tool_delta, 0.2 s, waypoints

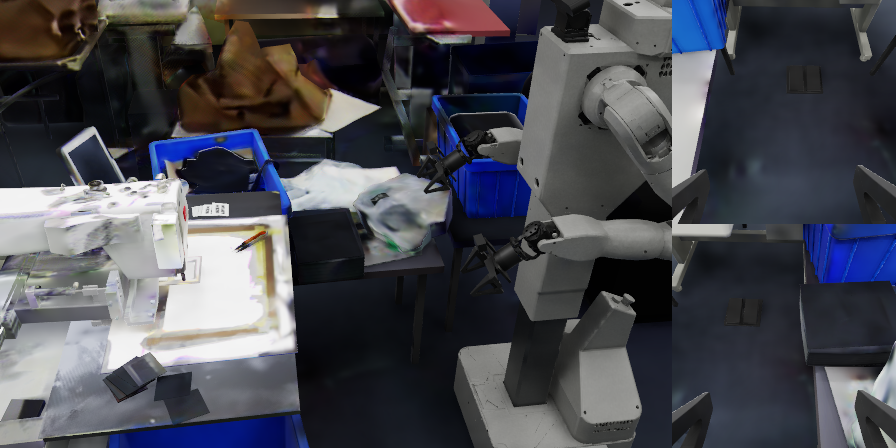R 282 1117 1867, -79 61 -11, -14 0 99, 89. L 353 1131 1387, -77 63 -7, -11 -2 99, 89. Base. Head 0 29. Camera 1540, 0 56 83, 100 0 0

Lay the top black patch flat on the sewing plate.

R500500500500500500500 L500500500500500500500 B510500500
